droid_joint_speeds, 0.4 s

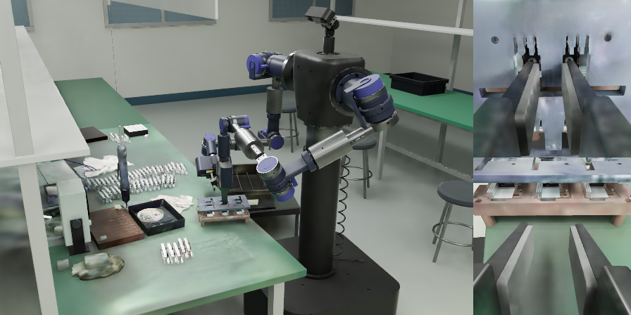R joints 90 -90 -70 -93 67 85 -84, 365 -138 75, 17 89 -42, 98 -19 -1, 21. L joints 28 91 -16 -80 -59 97 -80, 383 12 84, 0 -1 -100, -17 -99 1, 14. Camera 936 1678 903, -32 -88 -34, -94 34 0

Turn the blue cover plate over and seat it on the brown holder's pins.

[0.00, 0.00, 0.00, 0.00, 0.00, 0.00, 0.00, 0.77, 0.00, 0.01, 0.00, 0.02, 0.00, 0.00, 0.00, 1.00]
